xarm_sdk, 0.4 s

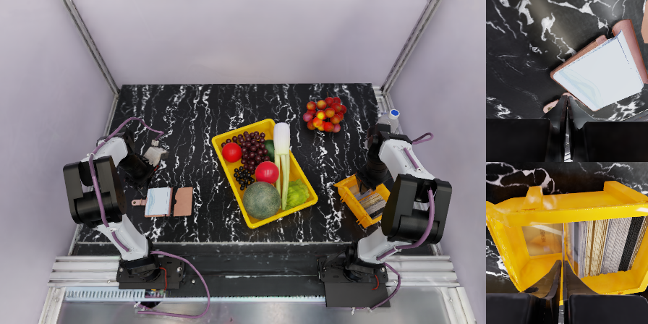R 239 -371 72, -3 -27 -96, -89 -43 14, 1. L 254 362 33, 0 -19 -98, -54 -83 15, 0. Camera -172 14 963, 50 1 -86, 0 -100 -1
right.set_servo_cartesian([238.5, -371.1, 72.1, 171.5, -13.1, -62.3])
right.set_gripper_position(6)
left.set_servo_cartesian([254.4, 362.5, 33.4, 171.1, -6.0, -32.3])
left.set_gripper_position(0)

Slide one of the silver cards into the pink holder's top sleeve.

right.set_servo_cartesian([250.2, -369.8, 74.7, 175.5, -14.3, -63.1])
right.set_gripper_position(0)
left.set_servo_cartesian([254.6, 362.5, 33.4, 171.1, -6.1, -32.3])
